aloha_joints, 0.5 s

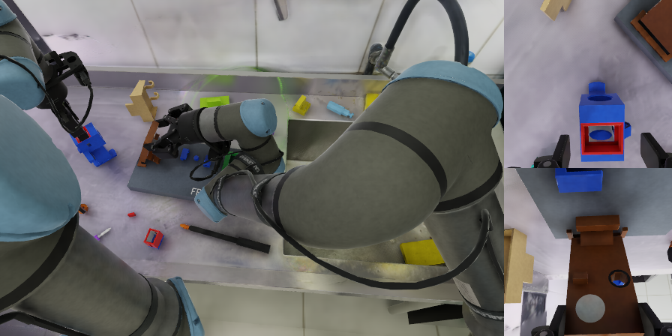R joints -38 -136 -97 24 118 165, 494 318 380, 9 89 -45, -100 10 0, 66. L joints -54 -99 -109 -61 92 84, 494 500 397, 0 0 -100, -75 -66 0, 64. Camera 73 10 1020, 47 8 -88, 9 -100 -4
[-0.950, -1.729, -1.900, -1.071, 1.598, 1.464, 0.73, -0.664, -2.380, -1.690, 0.426, 2.065, 2.882, 0.76]

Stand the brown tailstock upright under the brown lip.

[-0.950, -1.729, -1.900, -1.071, 1.598, 1.464, 0.73, -0.657, -2.362, -1.682, 0.363, 2.049, 2.870, 0.30]
